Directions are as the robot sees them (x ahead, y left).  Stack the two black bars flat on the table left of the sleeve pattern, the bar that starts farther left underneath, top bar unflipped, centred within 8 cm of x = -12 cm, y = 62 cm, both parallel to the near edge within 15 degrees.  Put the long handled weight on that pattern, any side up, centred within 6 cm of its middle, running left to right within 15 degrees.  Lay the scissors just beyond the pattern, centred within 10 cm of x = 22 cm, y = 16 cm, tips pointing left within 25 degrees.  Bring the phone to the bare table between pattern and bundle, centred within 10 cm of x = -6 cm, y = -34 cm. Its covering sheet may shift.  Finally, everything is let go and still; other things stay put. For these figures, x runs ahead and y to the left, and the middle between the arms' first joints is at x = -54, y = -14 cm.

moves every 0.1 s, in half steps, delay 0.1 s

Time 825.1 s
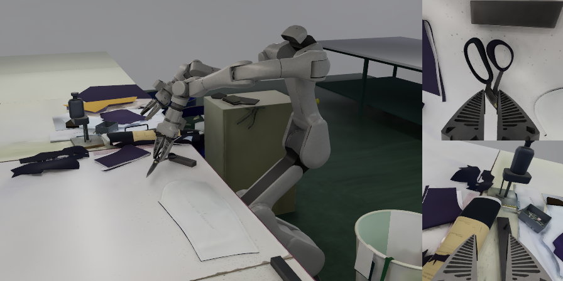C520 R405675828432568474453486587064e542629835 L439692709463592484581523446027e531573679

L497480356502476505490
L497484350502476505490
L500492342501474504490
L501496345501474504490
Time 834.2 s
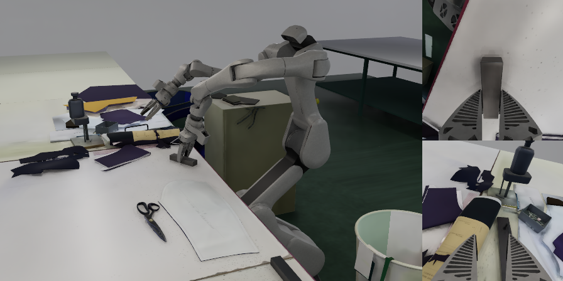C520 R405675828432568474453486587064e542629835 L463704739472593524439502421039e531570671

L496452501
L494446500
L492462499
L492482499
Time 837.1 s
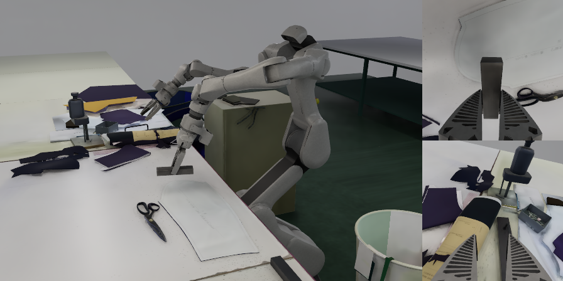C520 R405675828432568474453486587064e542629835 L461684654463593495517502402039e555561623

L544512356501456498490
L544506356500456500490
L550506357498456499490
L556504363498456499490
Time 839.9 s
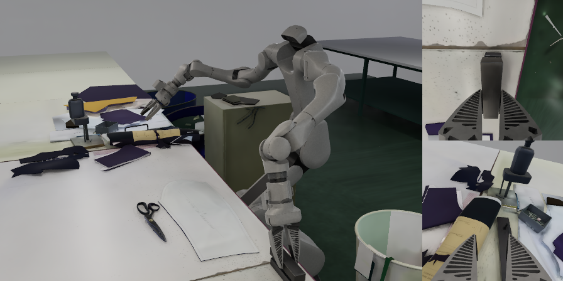C520 R405675828432568474453486587064e542629835 L557697518510593464594502533039e594574604

L502508501
L502506501
L502504501
L502504501
L502504501
hold
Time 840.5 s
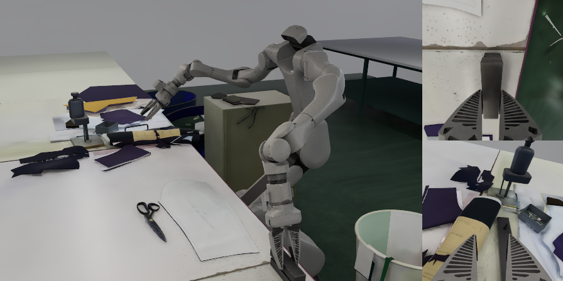C520 R405675828432568474453486587064e542629835 L557698518510593464594502533039e594574604

hold
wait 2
R479504518503498497495 L500500500501500498527
R458508534506498496495 L501500498501500498527
R434510553507498498492 L502500501500500500525
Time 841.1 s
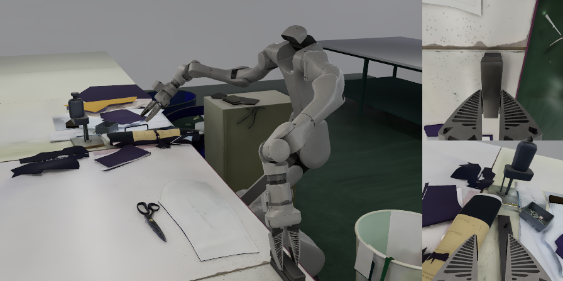C520 R404678829434571474452486587060e539628834 L557698518511593464594502533049e593574604

R426520556507498498495 L502502505502500501506
R433518548506500500500 L502476501
R443510533 L500452500
R468502512 L498426506
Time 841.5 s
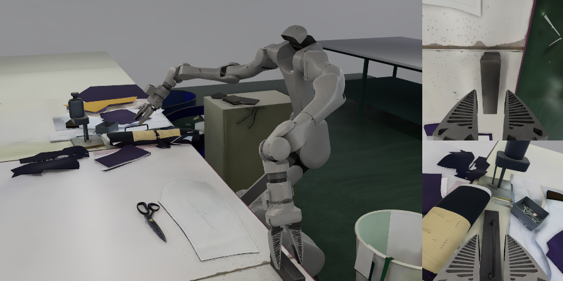C520 R393686839437574477450483585053e526622829 L557695518511593465594502533063e595573604

R485494499 L498412512
R496498499 L495412526
L495420537
L496442541
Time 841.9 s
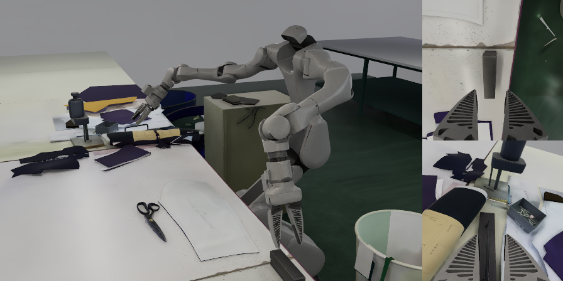C520 R390685841436573477451483585053e522621826 L557680522511593465594501533063e604567604

L496462539
L489468519
L470460502497500509500
L462464493496500511500
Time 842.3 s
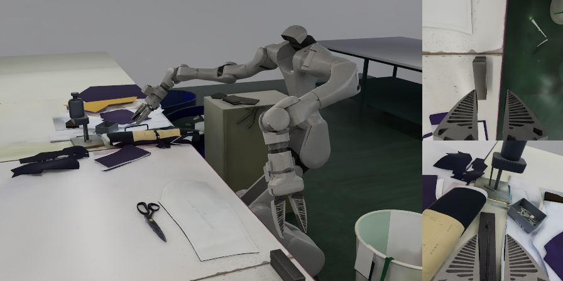C520 R390686840436573477451483585053e522621826 L562677529515593466594496533063e609563605

L484490498
L497500503
L499502502
hold
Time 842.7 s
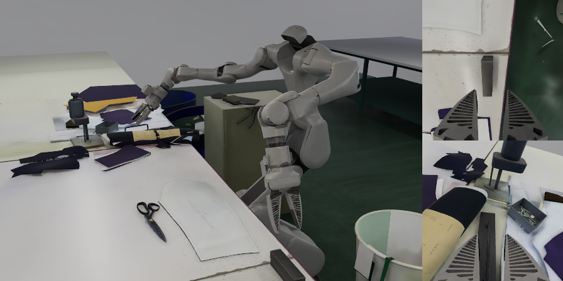C520 R390686840436573477450483585053e522621826 L557673529511593464594501533063e610561605

hold
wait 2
R499510496
R498522493501502498500
R497530497
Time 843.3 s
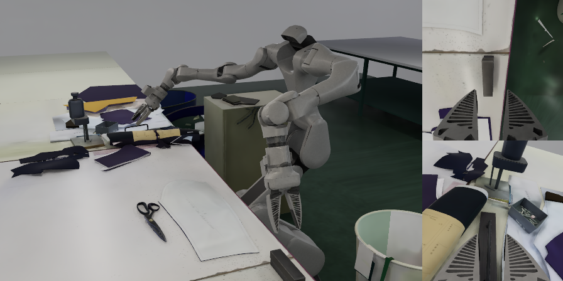C520 R390686840436573477450483585053e522621826 L557673528511593464594502533063e610561605

R498528499
R498526499
R498528499
R497520501
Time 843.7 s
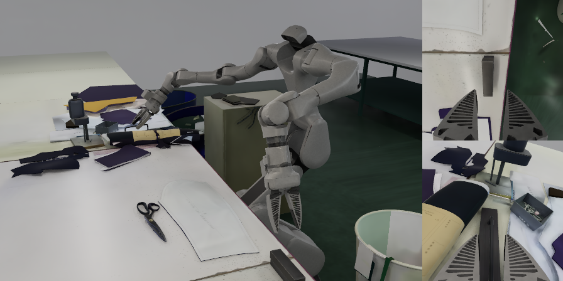C520 R390693839436574478451483585053e521623823 L557673528511593464594502533063e610561605

R497508501
hold
hold
hold
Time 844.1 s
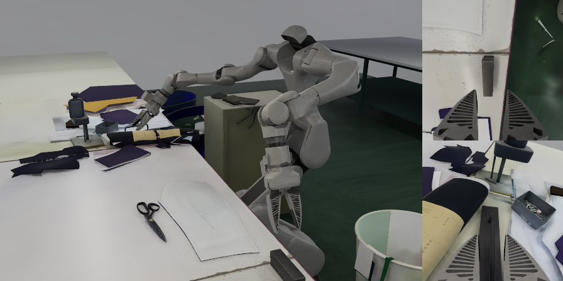C520 R390695839436574478451483586053e520623822 L557673528511593464594502533063e610561605

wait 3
R500500500500500500460
R500500500500500500460
R500500500500500500467
R500500500500500500492
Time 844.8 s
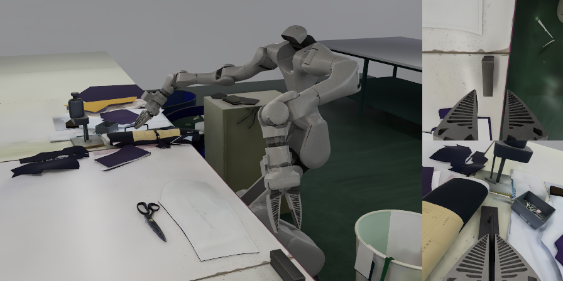C520 R390695839436574478451483586009e520623822 L557673528511593464594502533063e610561605

R500500500500500500492
R500500500500500500492
R500488506
R498476512
R496450511
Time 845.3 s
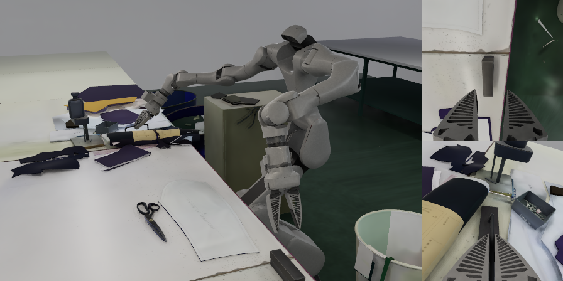C520 R390695840437574478451484585009e520623823 L557673528511593464594502533063e610561605

R492426505
R491402501
R496398501
R495406502
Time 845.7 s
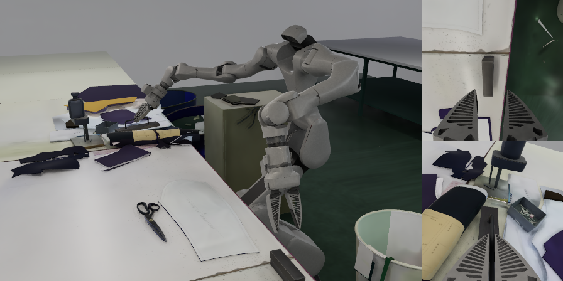C520 R391683841437575478451484585009e521620826 L557673528511593464594502533063e610561605

R493418502
R494446500
R490466498
R492480497
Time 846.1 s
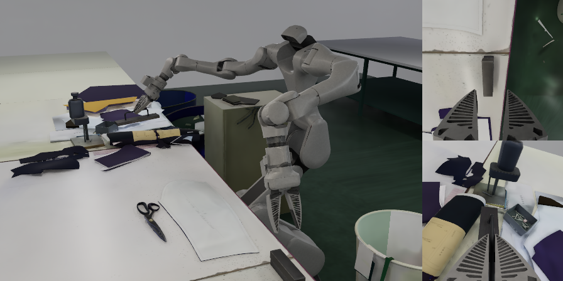C520 R391673841437575479451483585009e521616829 L557673528511593464594502533063e610561605

R492482497
R492482497
R493482495
R494484498
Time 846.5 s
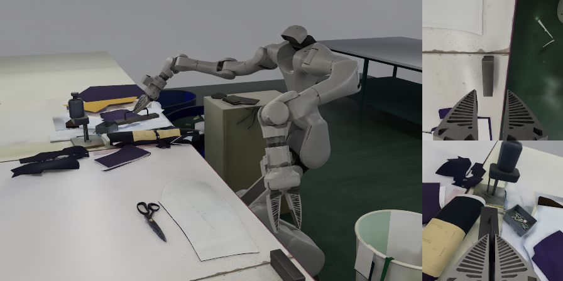C520 R390672841437575478451483585009e521616829 L557673528511593464594502533063e610561605

R496490499
R498494499
hold
hold
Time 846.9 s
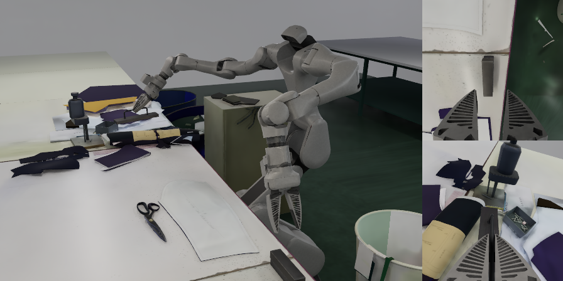C520 R390670841436574478451483586009e521616829 L557673528511593464594502533063e610561605

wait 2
R509486480500496500492
R519472460500492500492
R536484424501486498492
R551504401503482497492
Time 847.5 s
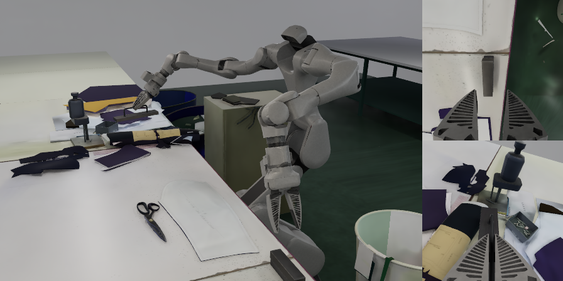C520 R391666837436573476449483584009e522616831 L557673528511593464594502533063e610561605

R562518382503478497492
R566524377501478496492
R568524372501478496492
R566518371501478498492
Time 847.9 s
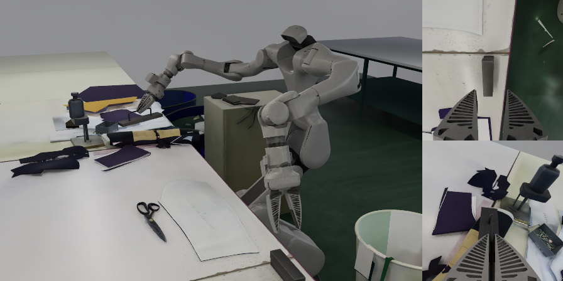C520 R402664811441573466436483575009e531620834 L557673528511593464594502533063e610561605

R562514371501478498492
R561514373501478498492
R561512373501478498492
R562512371501478498492
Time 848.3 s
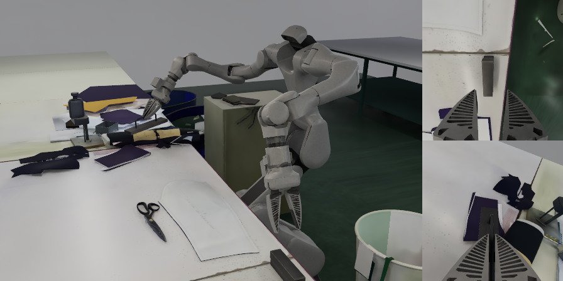C520 R414665785447574458425483564009e534625834 L557673528511593464594502533063e610561605

R560510371500478500492
R554502369499478502492
R554504369500478500492
R554504369500478500492
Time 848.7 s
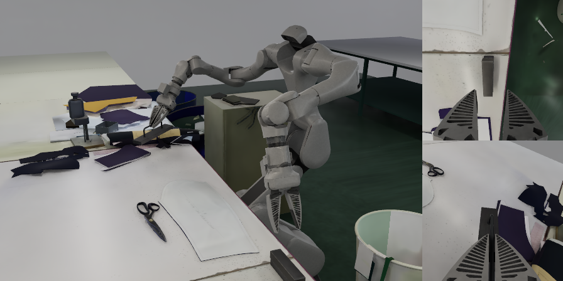C520 R426668758455574450416484551009e534628830 L557673528511593464594502533063e610561605

R549500371499478502492
R550502369499478504492
R547502370499478504492
R547502370499478504492
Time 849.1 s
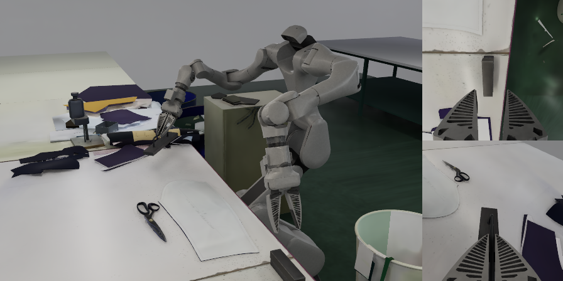C520 R437670735464575444409484538009e530631824 L557673528511593464594502533063e610561605

R545500370499480504492
R544498367499480504492
R547498366497478503492e461504437
R544496367497478503492e463500433
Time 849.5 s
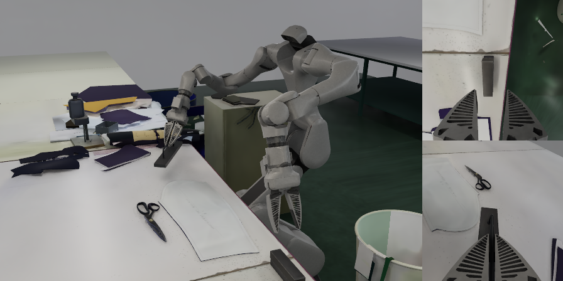C520 R451673706474575439404484522009e523634812 L557673528511593464594502533063e610561605

R545496365497478503492
R547492360497478503492
R547494360497478503492
R548494358496476505492
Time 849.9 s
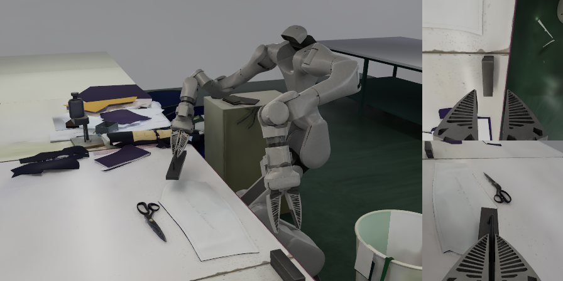C520 R461676681484575436401485507009e517634797 L557673528511593464594502533063e610561605

R550494357496476505492
R554494358497476503492
R557496357497476503492
R557496357497476503492
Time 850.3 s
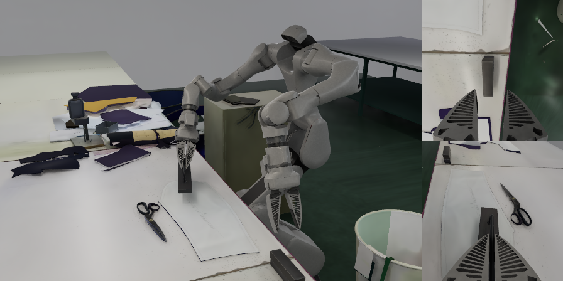C520 R472678655494575434402485492009e514632779 L557673528511593464594502533063e610561605

R559496356497476503492
R559496356497476503492
R558502364497476503492
R557510372497476503492
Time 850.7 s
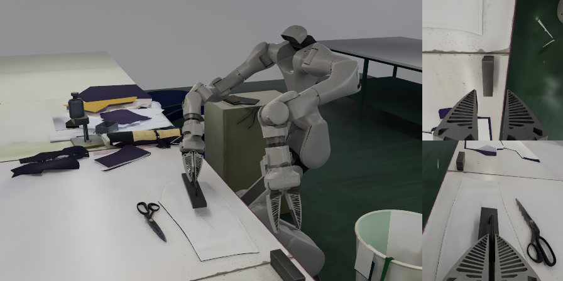C520 R482681629504574433404485477009e515627759 L557673528511593464594502533063e610561605

R541532411499484504492
R528548446499490504492
R515548478
R510538489
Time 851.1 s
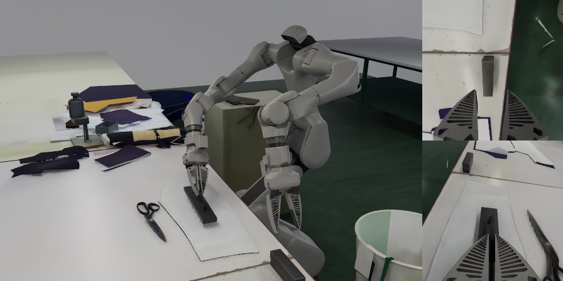C520 R488688615509574434406484469009e520622745 L557673528511593464594502533063e610561605

R514526492
R512520496
R513510494500498500536
R510506495500498500536
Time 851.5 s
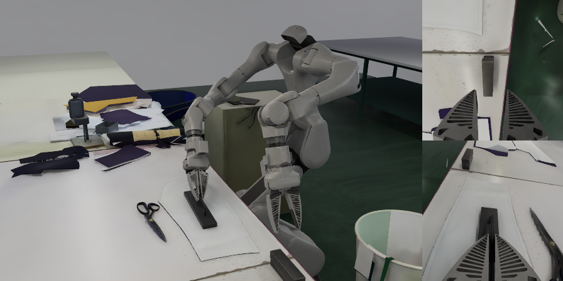C520 R488691614509574433406483469013e522623744 L557673528511593464594502533063e610561605

R510506497500498500527
R506510502502498501505
R505512504
R508512503
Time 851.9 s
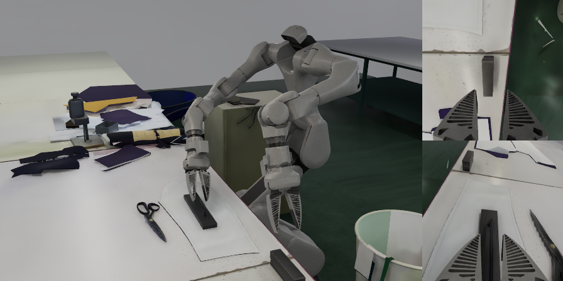C520 R488691613510573433407483468043e522623744 L557673528511593464594502533063e610561605

R506510502
R503508503
R501506503
R502504501
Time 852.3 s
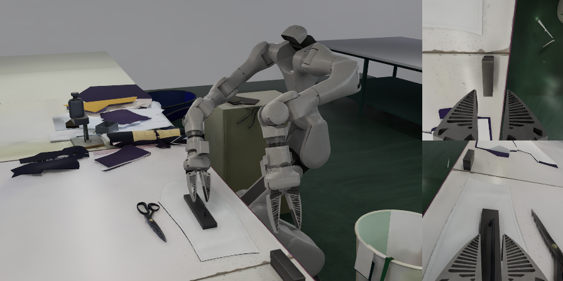C520 R489692614510574433407483468043e522623743 L557673528511593464594502533063e610561605

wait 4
R499470502
R499440504
R478412537498506493500
R465402566498510487500
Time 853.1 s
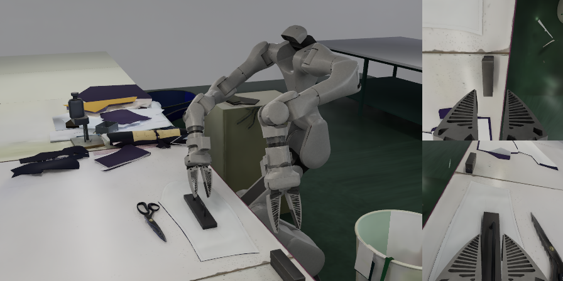C520 R490685615511574433407484467043e520623746 L557673528511593464594502533063e610561605

R443438615499518480508
R434472644496522475508
R433508661497530478509
R440516659500534483506
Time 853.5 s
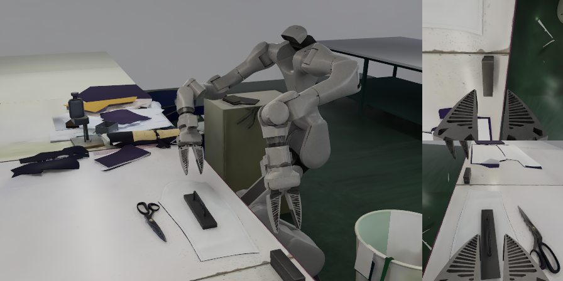C520 R480672636512569429402496479050e512626764 L557673528511593464594502533063e610561605

R451520659501536485508
R451520657498536487506e545552610
R458522655498536487508e558550604
R466526656498536487506
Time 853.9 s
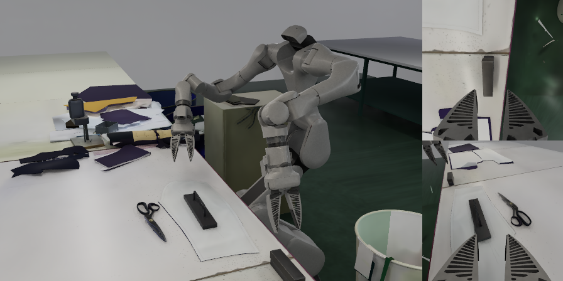C520 R468671666500566425400504504059e518636787 L557673528511593464594502533063e610561605

R472522654498538489508
R473524654500538489506
R481526651500536489508
R480524648497538490506
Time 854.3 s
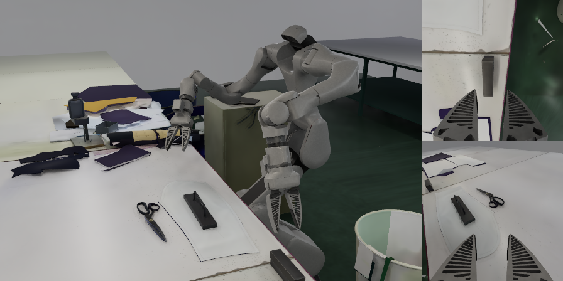C520 R459671696483564425405510530068e531643804 L557673528511593464594502533063e610561605

R485524646497538490508
R490522643497538490506
R489518641496540492508
R492518640496540492506e582512532
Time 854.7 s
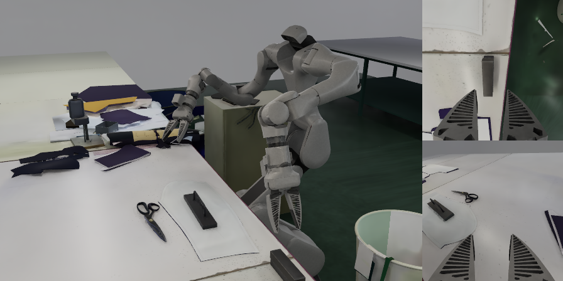C520 R451672727464562431418514556077e547647813 L557673528511593464594502533063e610561605

R494518638496542492508e578510526
R490516643499542496506
R493514640499542496508
R494512638497542497506
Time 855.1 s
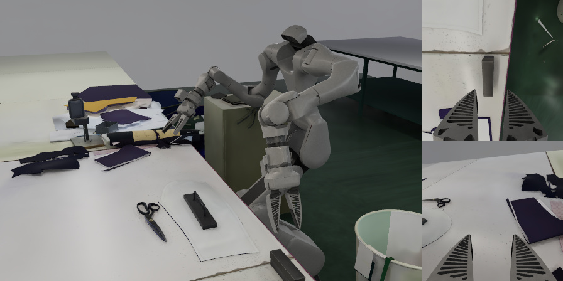C520 R447673756445562444439516577086e561650817 L557673528511593464594502533063e610561605

R494510638499544497508
R493510640499546496506
R499506638499544497508
R498508644503546499506
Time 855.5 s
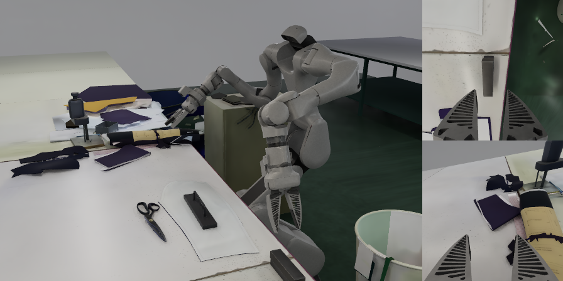C520 R444673785430562463467517593095e570651815 L557673528511593464594502533063e610561605

R501508637501546496508e523500500
R500506639503546497506e511500500
R500502645505548498509
R501498637503548497506
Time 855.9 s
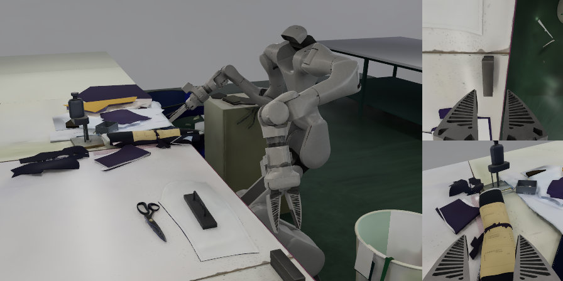C520 R444674815423563491500515599104e574652814 L557673528511593464594502533063e610561605

R503506633503546497508e478508479
R503512633503546497506e477508477
R504536623503546497507
R503560614503544497505
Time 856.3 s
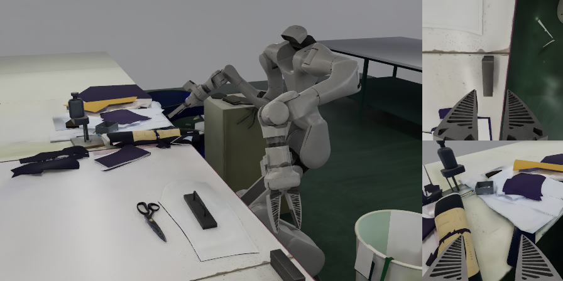C520 R445677843427565519534510594113e571654809 L557673528511593464594502533063e610561605

R506580589505538493505e509504486
R505584568505532493500e503504486
R508572554506528489500
R508560535506524489500
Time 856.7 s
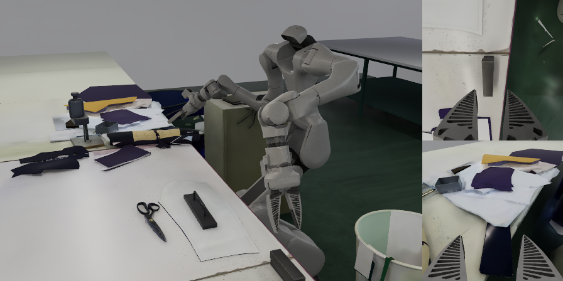C520 R446693860438568540557504582118e570655805 L557673528511593464594502533063e610561605

R498526512502512494500
R497504503
R497496501
hold
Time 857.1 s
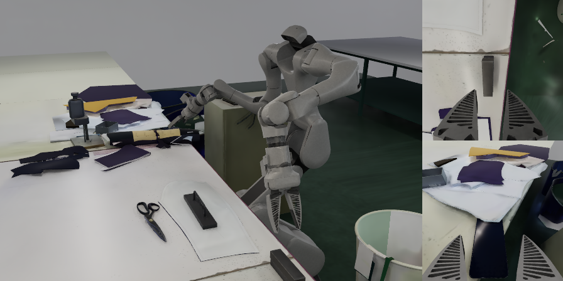C520 R447698863444569546563500577118e567655801 L557673528511593464594502533063e610561605

hold
R492510499496500499485
R486522497495500496485
R486522497495498496493
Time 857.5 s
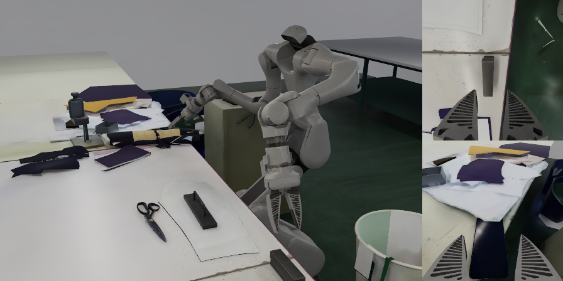C520 R446700863445570545564501577105e566655802 L557673528511593464594502533063e610561605

R486520497
R490516498e486500493
R491512501e487500489
R496510499
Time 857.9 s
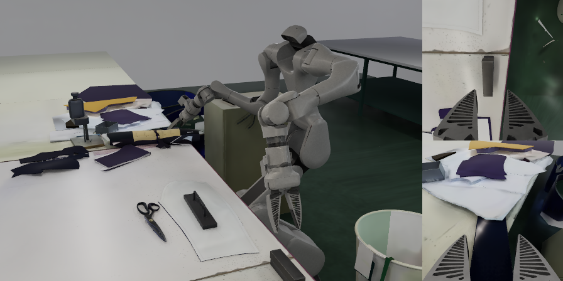C520 R444704863445572543563501578101e563655802 L557673528511593464594502533063e610561605

R500506500
hold
hold
hold
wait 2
